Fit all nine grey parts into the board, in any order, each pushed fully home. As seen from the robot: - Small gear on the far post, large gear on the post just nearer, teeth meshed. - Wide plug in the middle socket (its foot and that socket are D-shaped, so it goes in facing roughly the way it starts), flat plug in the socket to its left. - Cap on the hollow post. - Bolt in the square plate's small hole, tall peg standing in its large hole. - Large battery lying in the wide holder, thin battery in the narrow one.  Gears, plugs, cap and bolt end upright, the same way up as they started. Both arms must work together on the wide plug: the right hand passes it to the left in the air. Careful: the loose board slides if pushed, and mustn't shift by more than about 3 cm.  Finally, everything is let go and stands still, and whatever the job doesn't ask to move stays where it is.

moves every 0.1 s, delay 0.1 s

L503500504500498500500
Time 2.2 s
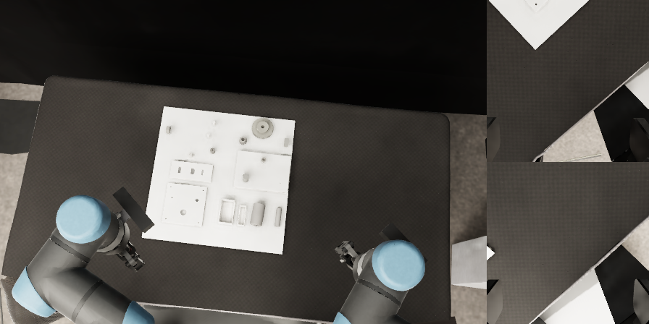C575 R559769258501600498564498423085 L435771276499600496565498424085

L511502515500494500500
L523506532501487500500
L534511547501481501500
L543517558501476501500
L549524564501474501500
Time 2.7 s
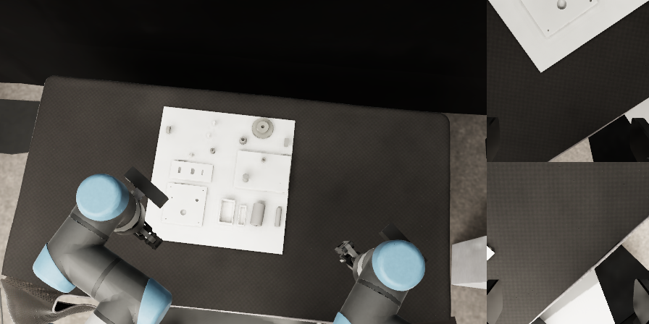C575 R559769258501600498564498423085 L444773289500600497577499436085

L553532567501472500500
L552538564501472500500
L549542558501474500500
L543541549501477501500
L533535537501482501500
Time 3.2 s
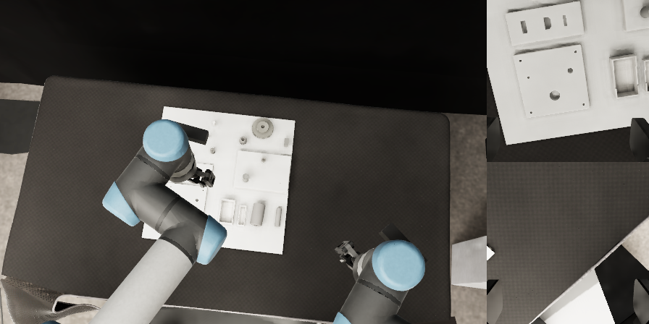C575 R559769258501600498564498423085 L467788317500600499597500474085

L521524523500489500500
L509512509500495500500
L503504501
hold
hold
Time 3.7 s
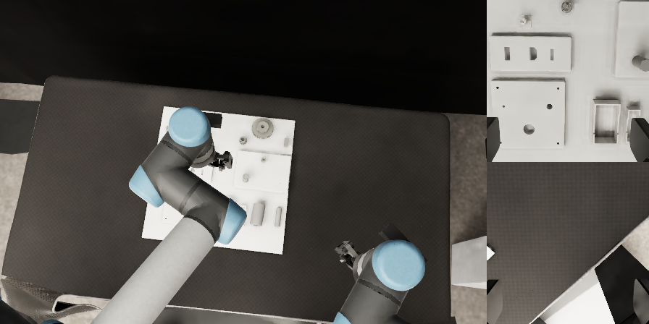C575 R559769258501600498564498423085 L475796325500600500599500488085

hold
L502511507
L506536527
L509568549
L508591560
L503593554
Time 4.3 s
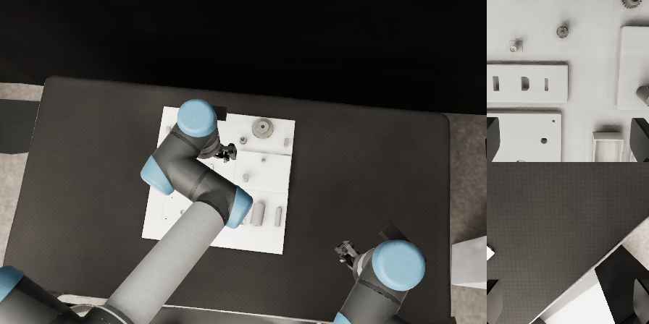C575 R559769258501600498564498423085 L477812336500600500599500488085

L499570537
L497535517
L498509505
hold
hold
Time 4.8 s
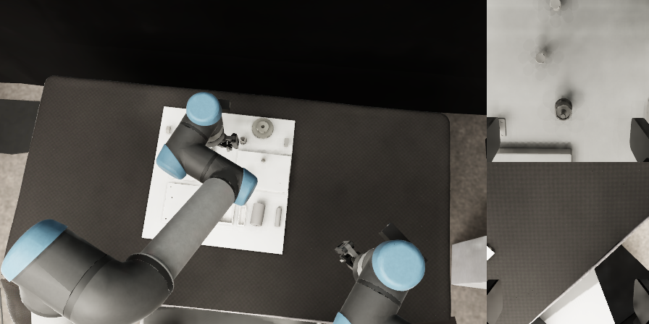C575 R559769258501600498564498423085 L478834348500600500599500488085

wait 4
L500507500
L500521500
L499527499
L499519498
L499507498
L499503499
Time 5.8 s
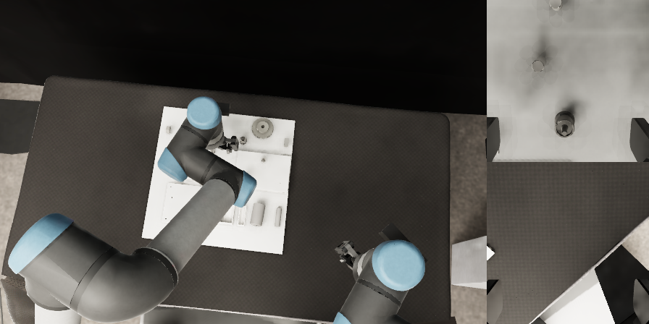C575 R559769258501600498564498423085 L478840348500600500599500488085

L499503499
L500502499
hold
hold
L500500499500501500460
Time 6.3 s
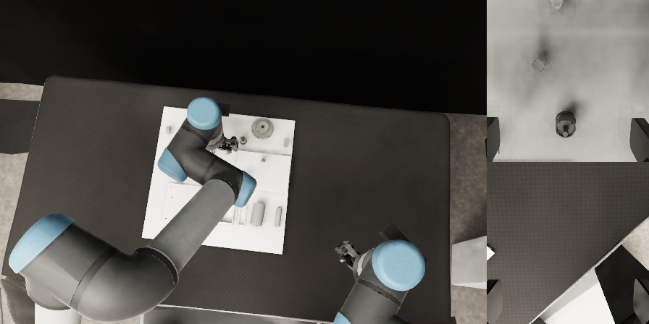C575 R559769258501600498564498423085 L478841348500600500599500488085

L500500499500501500460
L500500500500501500460
L501499500500500500460
L501499500500500500460
L500499500500500500460
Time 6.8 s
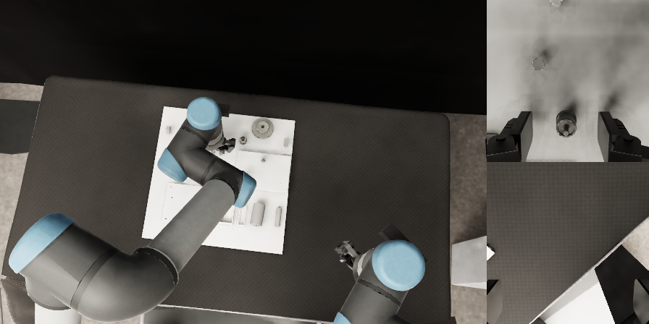C575 R559769258501600498564498423085 L477841348500600500599500487038

L500499501500500500469
L500499501500500500483
L500499501500500500487
L500500500500500500487
L500500500500500500487
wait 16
L500493500
L500479500
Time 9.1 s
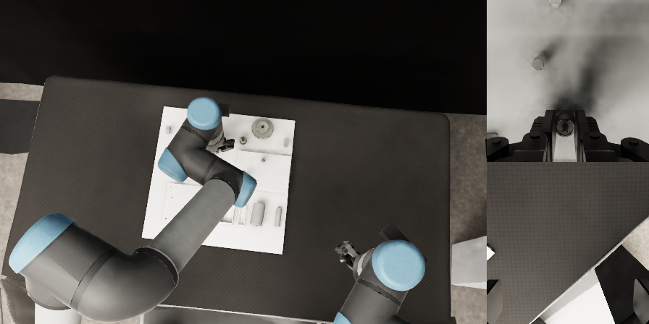C575 R559769258501600498564498423085 L478841348500600500599500487013

L500473500
L500481501
L501493501
hold
hold
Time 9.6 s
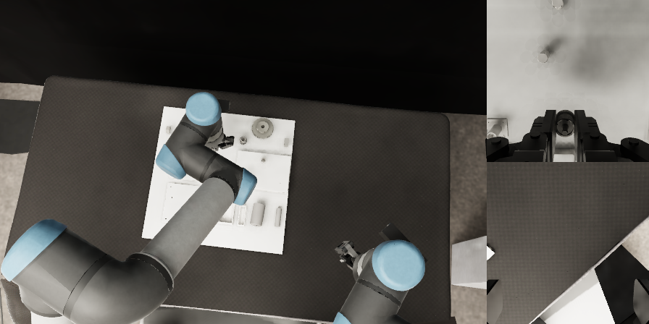C575 R559769258501600498564498423085 L478834348500600499599500487013

hold
L484500497
L455502491
L443502488
L463501492
L488500497
hold
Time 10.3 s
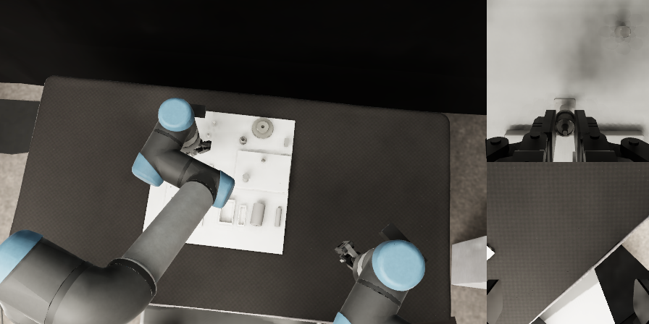C575 R559769258501600498564498423085 L463835345500600500599500487013

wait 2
L499501499
L499502499
L499503500
L500503500
L500504500
L500504500
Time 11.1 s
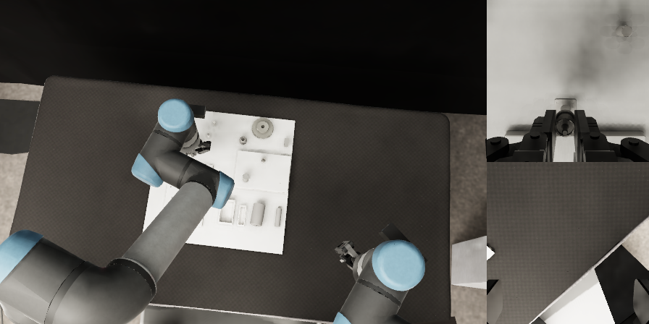C575 R559769258501600498564498423085 L462835345500600500599500487013

L500504499
L500504499
L499504499
L500504500
L500504500
L500503500
L500502500
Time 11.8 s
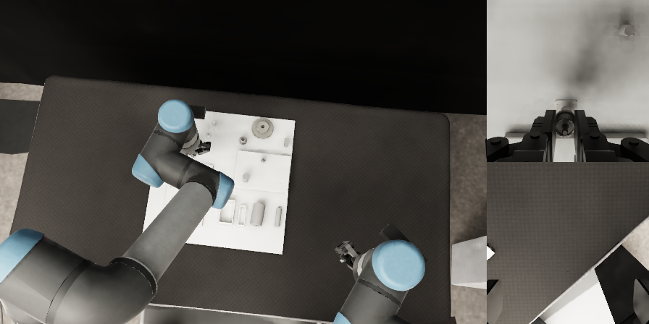C575 R559769258501600498564498423085 L462836345500600500599500487013

hold
hold
L500502500
L500502500
hold
L500501500
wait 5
L500501500
L500502500
L500502500
hold
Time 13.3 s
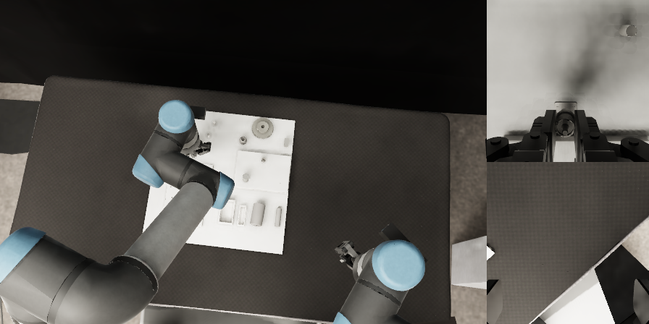C575 R559769258501600498564498423085 L462837345500600500599500487013

L500501500
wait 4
L500501500500500500514
L500501500500500500506
L500500500500500500506
hold
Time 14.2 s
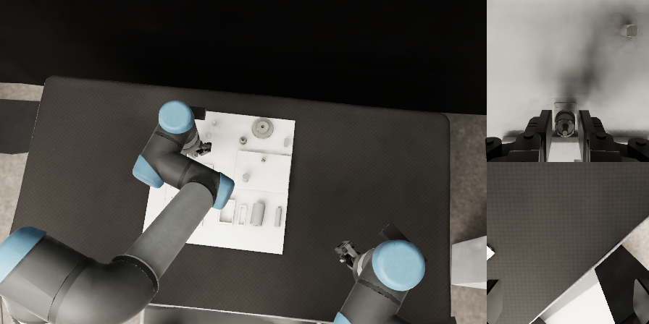C575 R559769258501600498564498423085 L462838345500600500599500487020

hold
hold
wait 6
L500494500
L500488500
L500483501
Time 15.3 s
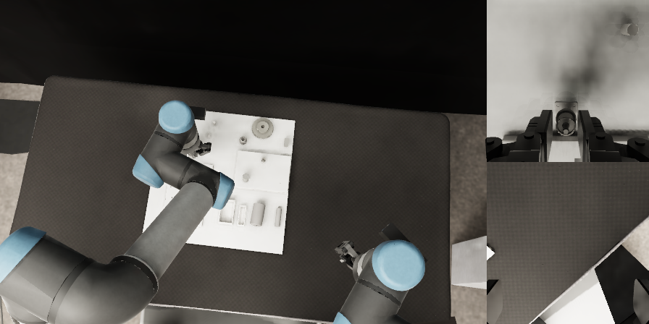C575 R559769258501600498564498423085 L462837345500600499599500487019

L501485501
L501487502500500500528
L501489502501500500528
L501491502501500500528
L501494502501500500516
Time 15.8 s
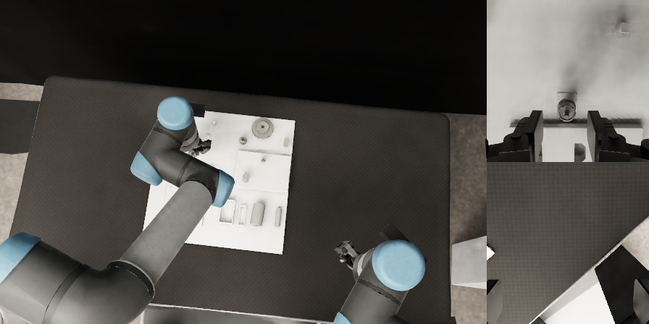C575 R559769258501600498564498423085 L462832345499600499599501487036

L501497501500500500505
L501497502
L501498501
L501498502
hold
hold
